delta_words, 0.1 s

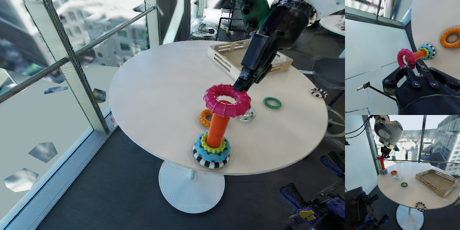R 148 217 297, -54 69 -48, 53 72 45, 25. Camera 438, 0 71 70, 100 0 0

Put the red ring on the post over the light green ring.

R left 1 down 22 tipaway 0 close 25
